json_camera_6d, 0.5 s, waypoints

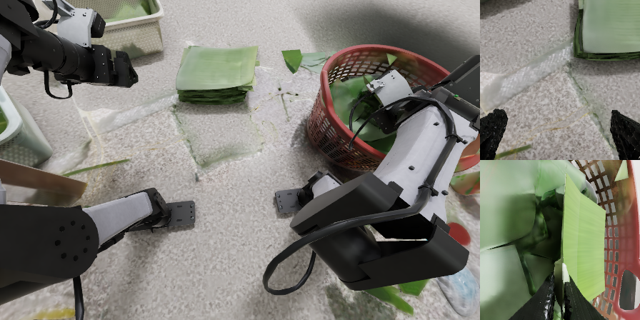R 413 -143 459, 39 -36 85, 68 -51 -53, 9. L -299 -199 394, -1 -22 97, 100 4 2, 94. Camera 561, 5 -39 -92
{"right": {"position": [0.413, -0.143, 0.459], "rotation": [-0.617, -0.785, -0.045, 0.683, -0.507, -0.526], "gripper": 0.009}, "left": {"position": [-0.299, -0.199, 0.394], "rotation": [0.048, -0.973, -0.224, 0.999, 0.044, 0.022], "gripper": 0.094}}

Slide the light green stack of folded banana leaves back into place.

{"right": {"position": [0.407, -0.140, 0.468], "rotation": [-0.613, -0.787, -0.064, 0.698, -0.502, -0.511], "gripper": 0.000}, "left": {"position": [-0.298, -0.199, 0.394], "rotation": [0.051, -0.974, -0.222, 0.999, 0.047, 0.021], "gripper": 0.094}}
